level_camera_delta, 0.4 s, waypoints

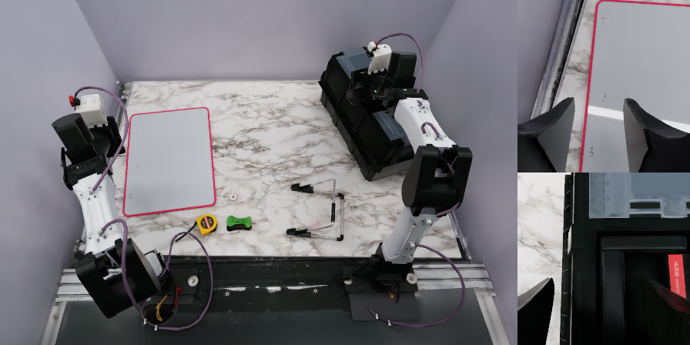R 313 736 728, -27 50 82, 95 -1 32, 70. L -404 713 529, -18 43 89, 98 1 19, 42. Camera 946, 0 86 51, 100 0 0

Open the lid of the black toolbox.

R501501501500500500496 L500501500500500500501
